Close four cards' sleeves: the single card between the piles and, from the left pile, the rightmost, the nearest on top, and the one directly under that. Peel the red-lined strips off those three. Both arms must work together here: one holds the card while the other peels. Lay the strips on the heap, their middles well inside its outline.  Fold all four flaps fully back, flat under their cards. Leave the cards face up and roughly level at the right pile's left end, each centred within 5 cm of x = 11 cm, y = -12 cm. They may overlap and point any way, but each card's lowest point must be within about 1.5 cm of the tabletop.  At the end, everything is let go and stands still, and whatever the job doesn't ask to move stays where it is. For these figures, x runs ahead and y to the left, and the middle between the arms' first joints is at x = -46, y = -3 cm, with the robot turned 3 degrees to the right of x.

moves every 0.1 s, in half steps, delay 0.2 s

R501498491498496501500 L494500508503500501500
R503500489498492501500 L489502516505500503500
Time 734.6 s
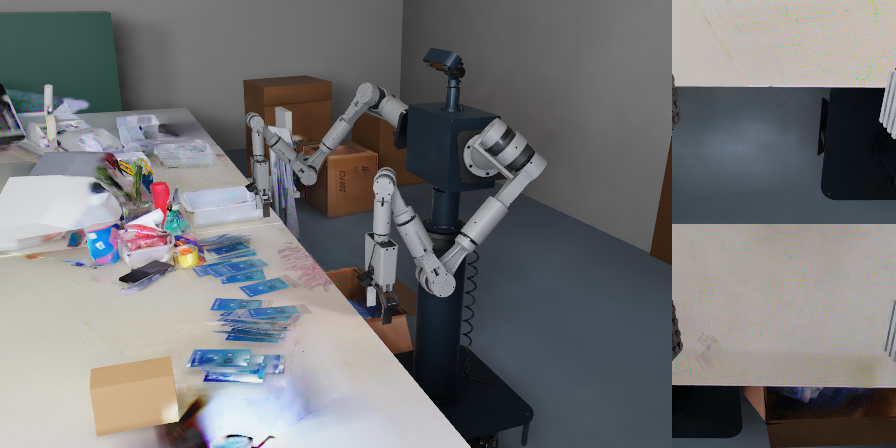C520 R435688781502600501463500593083e474657809 L526686591499600502464497593083e563665599

R503500472494480502500 L475502532509498503500
R505498458492472503500 L463502546513498506500
R506496443491466503500 L451500563518498509500e485500520
R507494432487460504500 L445500569520496508500e487500519
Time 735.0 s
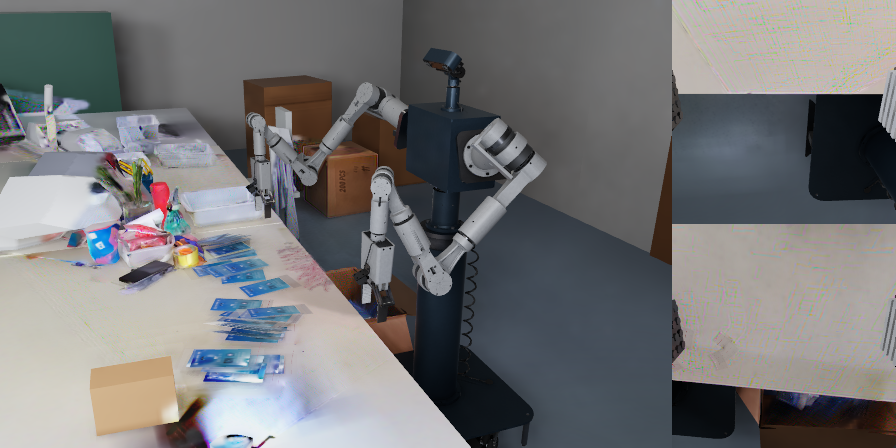C520 R435687775501600498452502588082e474657807 L522686595496600507463492593082e561665601

R509492421485454505500 L439500575522496509500
R509492415485452505500 L433500584525496511500
R508494411483450506500 L431500589525496513500
R510494410483448506500e493490485 L429502591525496513500e499506528
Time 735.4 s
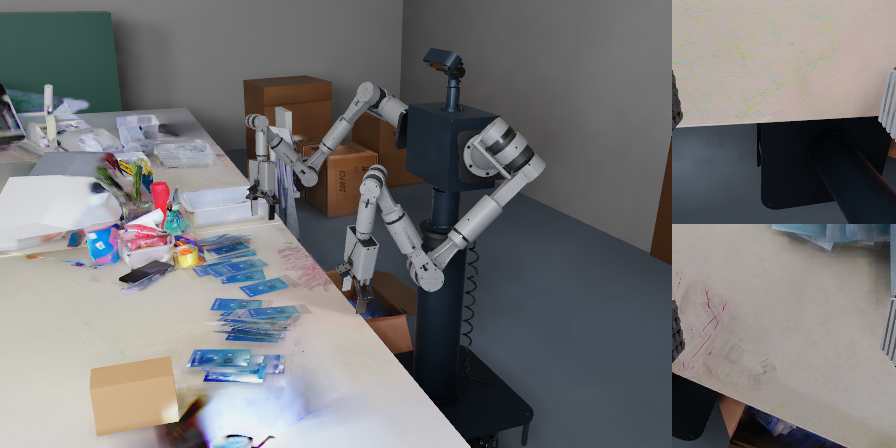C520 R437684756499599485423509563082e474656801 L507686612487596525461472588082e557665608

R509496413485452505500e490486484 L431502589525496511500e503506520
R509496419487454504500 L432502582523496511500
R508498423487458504500 L440502579522496509500
R506500430489464504500 L448502570519496506500
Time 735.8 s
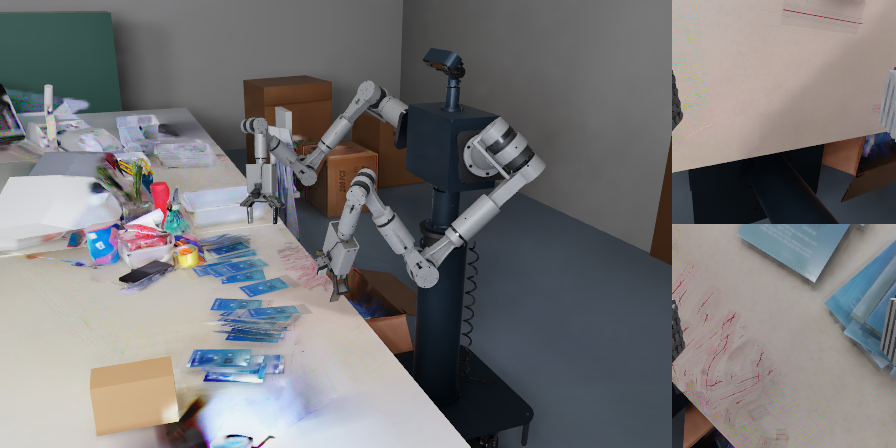C520 R439683738502596474406511532082e473653797 L492685629477589540462454580082e556665613

R506506437492470503460 L450504565517496507460e509506501
R507508439492472503460 L452508565515498508460e514508491
R507516439491470503460 L456520559513498506460
R506520437491470503460 L452520565515498506473
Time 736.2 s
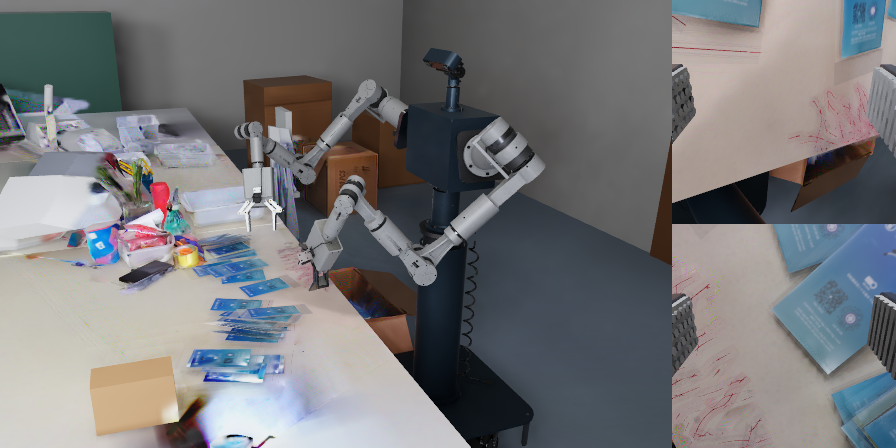C520 R441682721507594466400509504063e472650791 L479684644469579552463439571064e556666619

R508524436492470503467 L451522569516498505492e510506505
R507526439492470503481 L454526564515498506500e515508493
R506528441492472501500 L458532556512498504500
R505528446492474501500 L460530556512498504500
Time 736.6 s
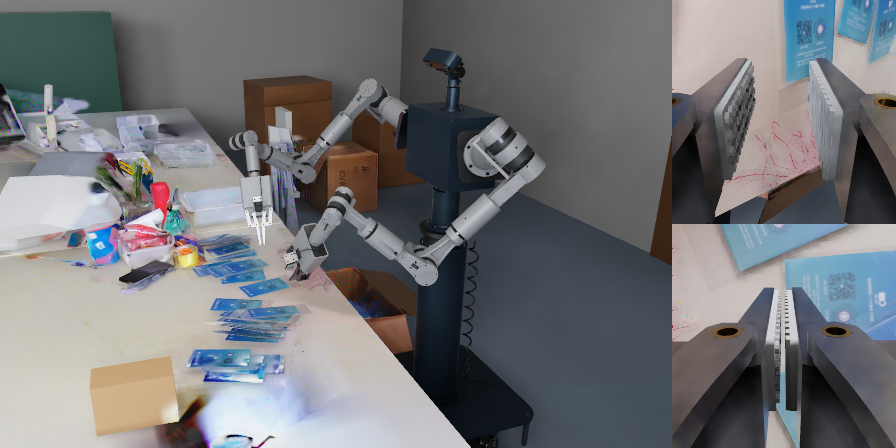C520 R443685706513591461402505479001e472648785 L467687658464571561465429562025e557668621

R504526454492478503500 L465526552512498504500e506504500
R505526465496482501500 L472524543510500505500e508502485
R502520476498488501500 L483522525
R501516489500494500500 L491514518503500501500
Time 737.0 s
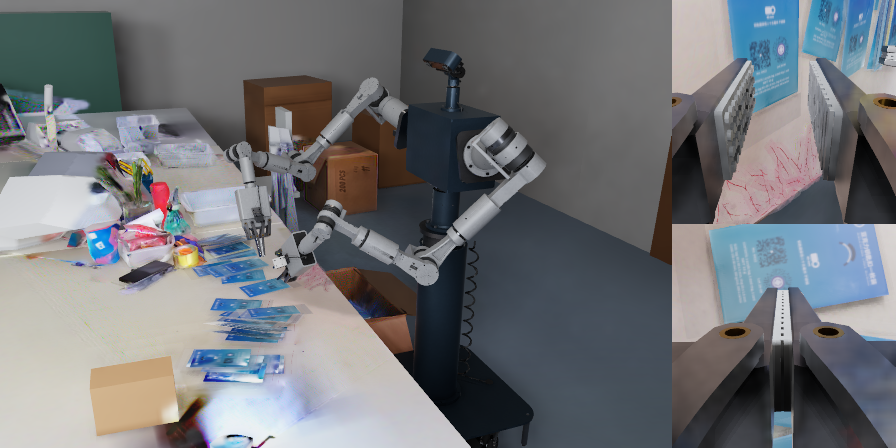C520 R444690693519589458409500458000e472644779 L457692670459562567468421553025e558668622

R497510499 L497508511e506500485
R497508505 L502504506e504500482
R496508508 L506508498
R496508508 L504506501
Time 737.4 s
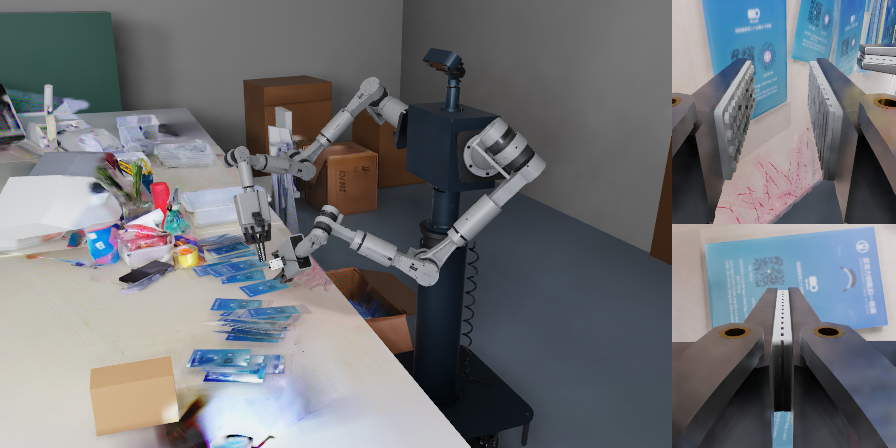C520 R445691690520588458410499455000e472643777 L456694673459561568469421552025e558668620

R496506508 L503504501
R497504505
R499502503
hold
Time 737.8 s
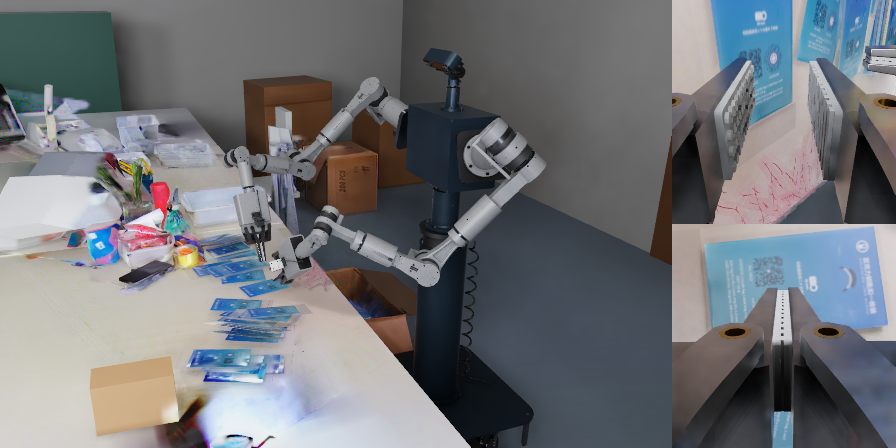C520 R445691690521588458410499455000e472643777 L456694672459561568468421552025e559668619

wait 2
R499508498 L500504500
R497516497 L497510499
R496526495500498500500 L495516497500496500500
R494538494 L494520496e508500468
R493542492499498498500 L494522496500496500500e508496460
R495544491 L495528491
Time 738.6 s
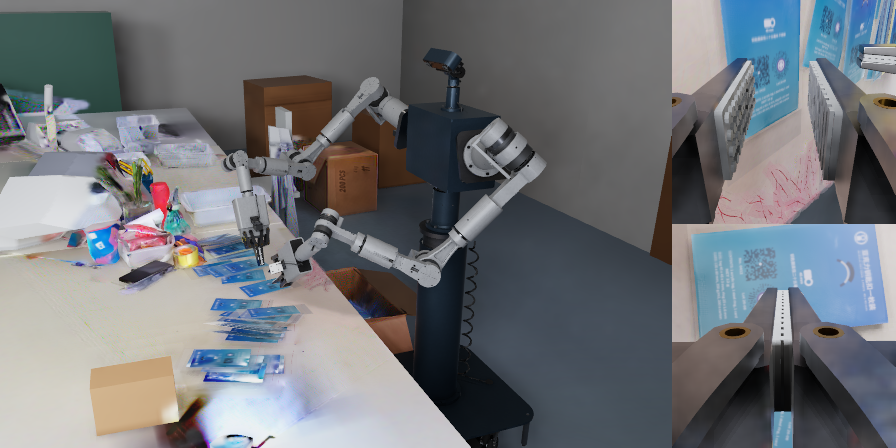C520 R443696689520588458411499455000e473643777 L455696672458561567468420552025e559668619

R496538493 L496524495
R499532496 L497518497499498498500
R499524498 L497514499e502496476
R502516499 L498512501e502494470
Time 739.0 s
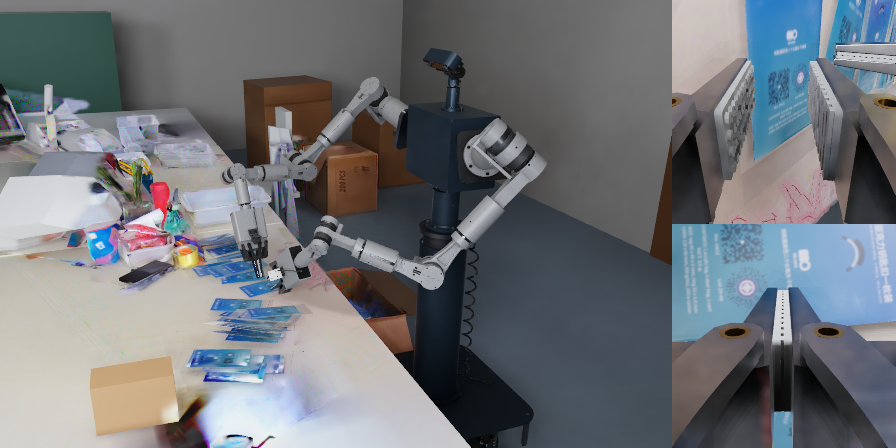C520 R442705688522588458411500454000e474643775 L454701670457561566466421551025e560668614

R500514500 L499514498
R500514500 L500512500
R502510499 L501506502
R500506500 L501504502e501494478
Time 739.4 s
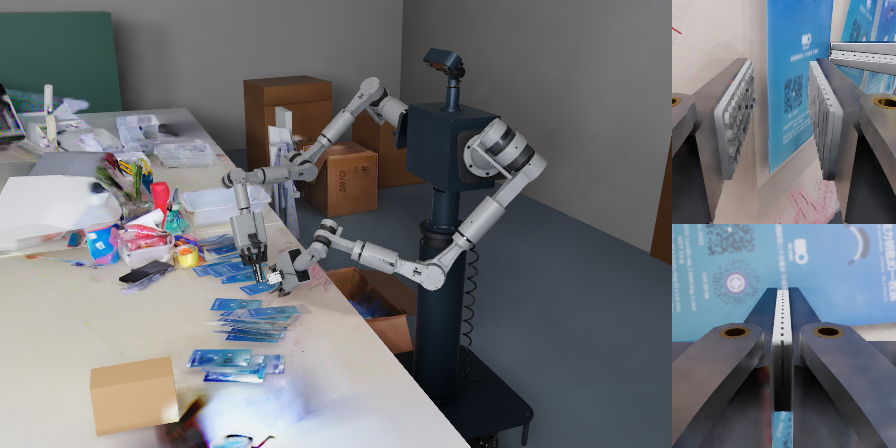C520 R441708687522588457411500454000e474643775 L453704671456562566466421551025e561667611

R500504500 Le501494478
L502504499
hold
hold
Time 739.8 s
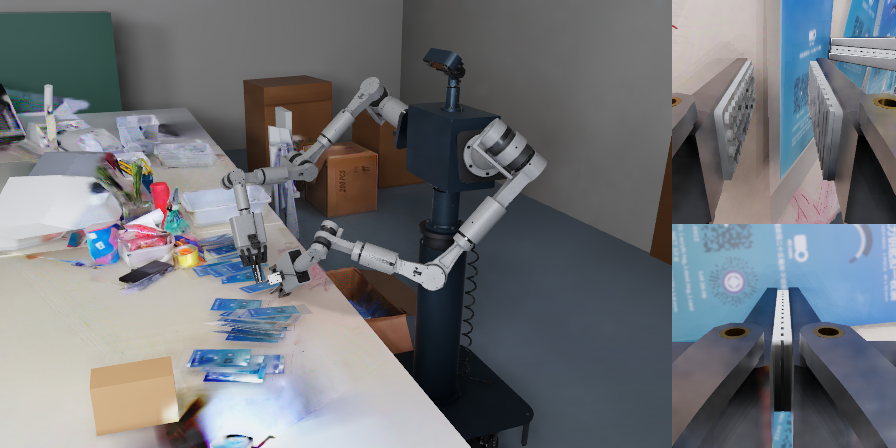C520 R441708687522588457411500454000e474643775 L453704672457561566466421551025e561667609

hold
hold
L497502503
L494504506
L494504513
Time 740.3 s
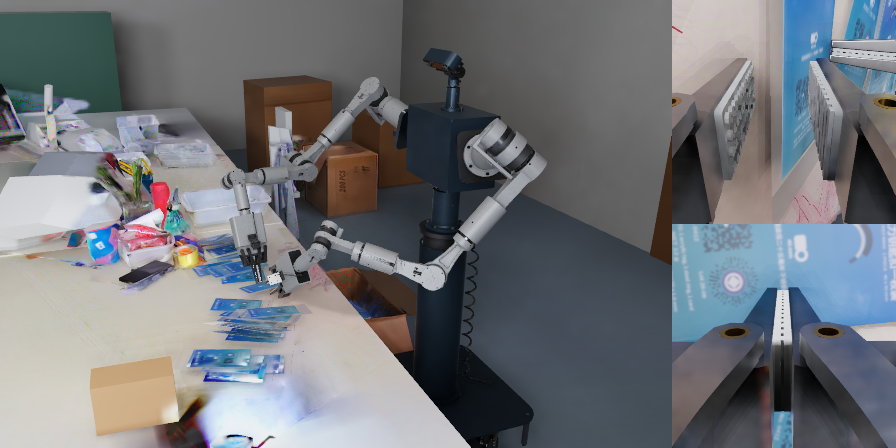C520 R441708687522588457411500454000e474643775 L453705671457562566466421551025e561667609

L491502516
L488502521e489490491
L485500524e484486491
L486500522
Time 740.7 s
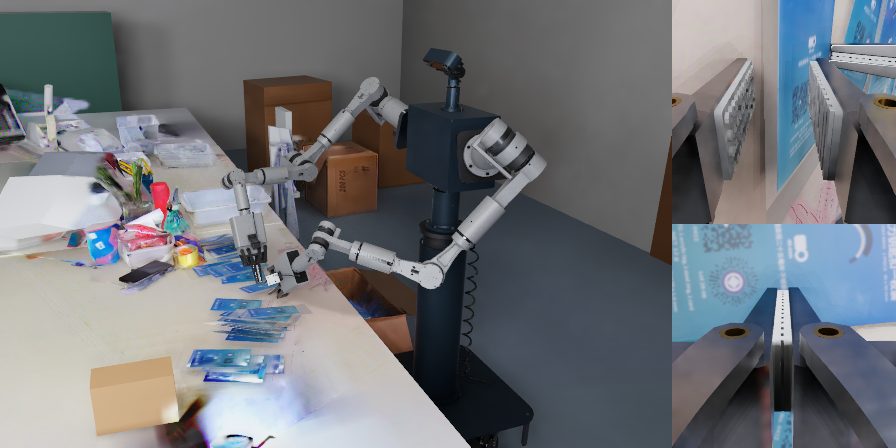C520 R441708687522588457411500455000e474643775 L451705674456561566466421551025e559666610

L485496520
L489496516503500501500
L492496515503500503500e497494491
R499490504 L496496508506500504476e502496482
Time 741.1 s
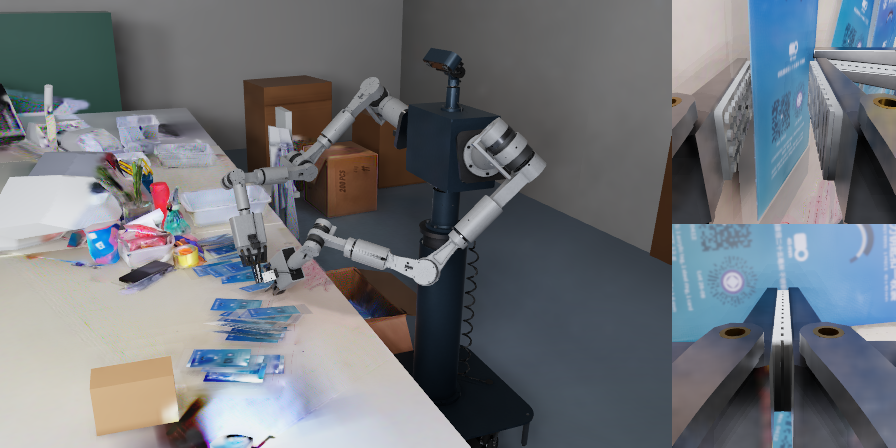C520 R441708687521588457411499455000e474643775 L448705678456561566466421551025e556664610

R499478509 L500496500506500504476
R494462513 L497494499506500504486
R491450516 L500494500508500504500
R488440521 L500496500508500504500
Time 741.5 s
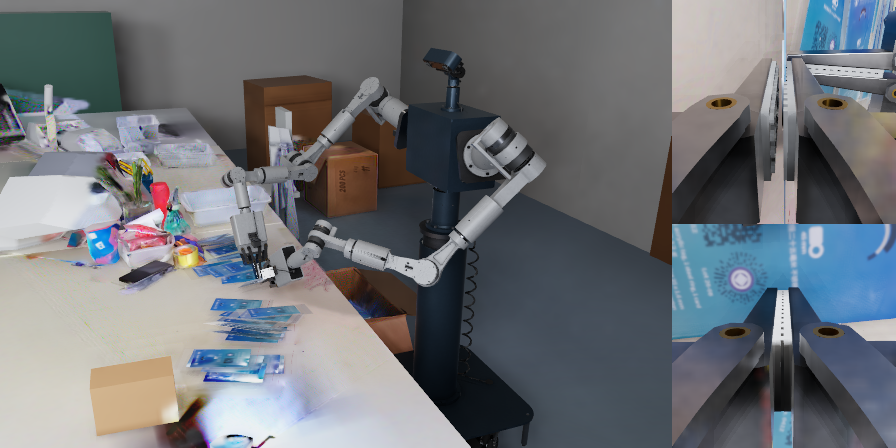C520 R442706689522588458411500454000e474643776 L447703680454556569469417547003e556664609

R489432523 L500498500e507498483
R487426525 Le502494480
R488424527
R489440523
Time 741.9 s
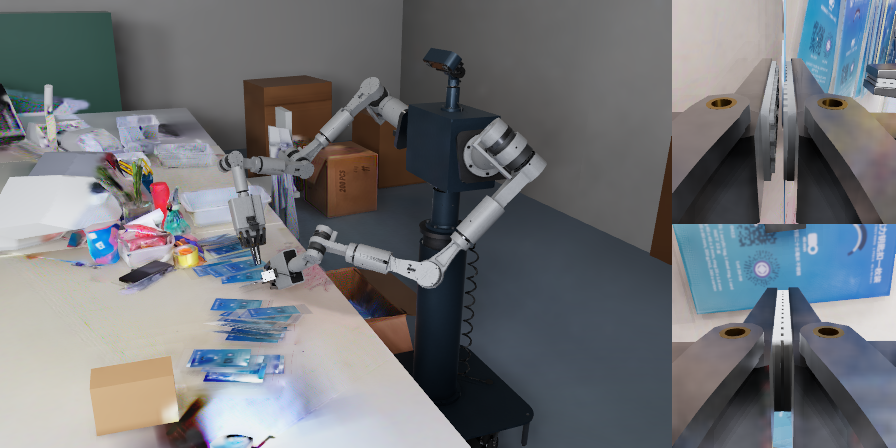C520 R440691694522588458411501454000e470641779 L447703680454554570470416545003e558664607

R491456516
R496478508
R498494501 Le503498489
Le503498489
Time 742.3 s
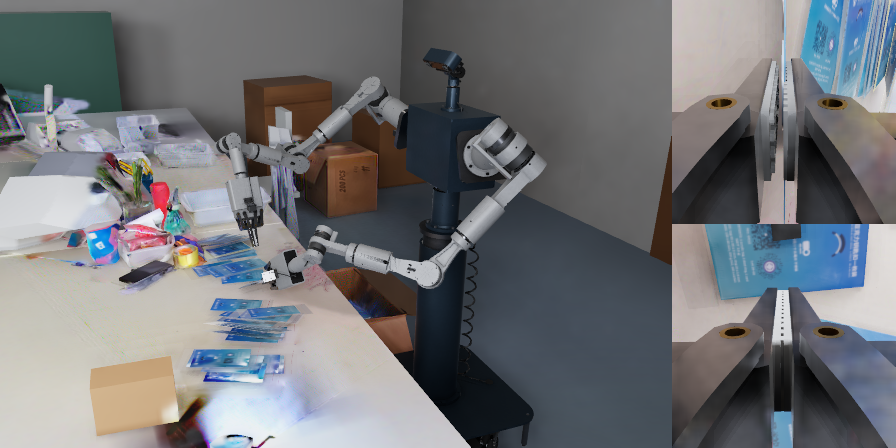C520 R438682698522588458411500454000e467638780 L447703680454554570470416545003e557664607

hold
hold
hold
R503500516 L500492500498502507499
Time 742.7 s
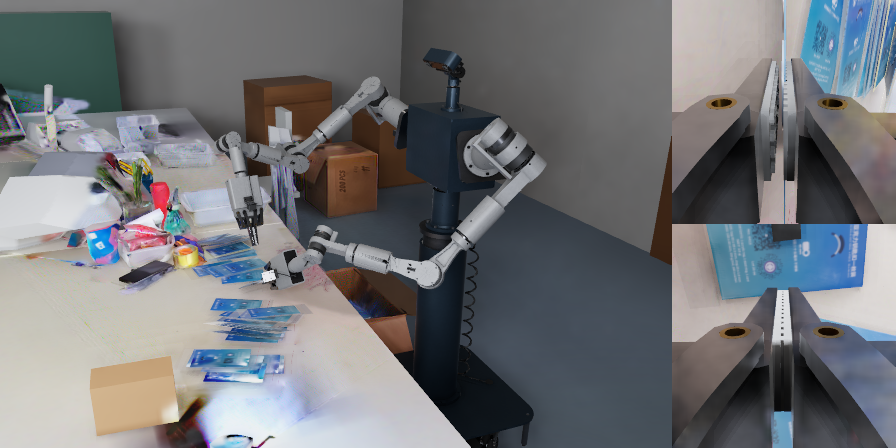C520 R438681698522588458411500454000e467638781 L447703680454554570470416544003e557663606

R506498532 L499486498495506510499
R510498554 L496472495490512520499
R515498569 L492460494484518528499
R519498570 L492454494480522534499
R523500568 L493450492477526539499
